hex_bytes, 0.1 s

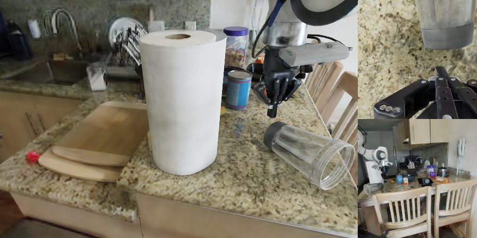R 231 295 499, 1 100 -8, -95 -1 -30, 1. Camera 369, -1 53 85, 100 3 0

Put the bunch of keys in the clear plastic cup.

7696CD81980C77B675FFF
